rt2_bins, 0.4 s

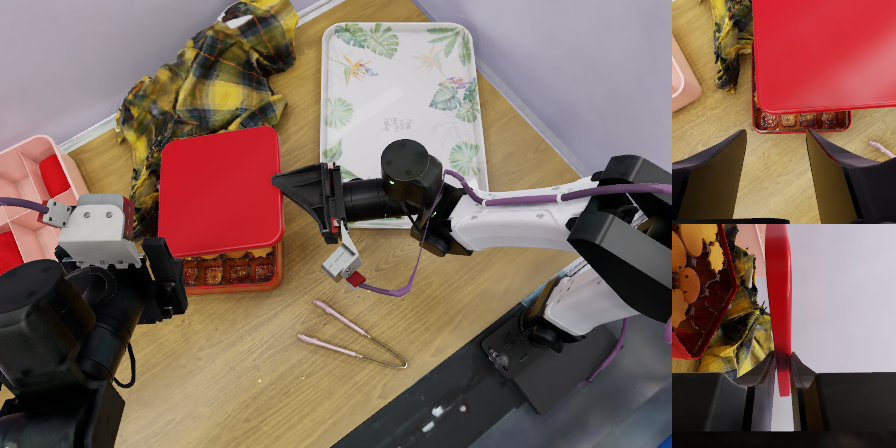R 388 -72 176, 50 86 -11, 5 9 99, 13. L 373 120 225, 68 -43 -59, -53 -85 0, 56. Camera 150 -5 752, 24 -16 -96, -58 -82 -1

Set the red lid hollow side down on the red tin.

0 125 144 111 127 129 130 255 129 128 126 128 129 128 86
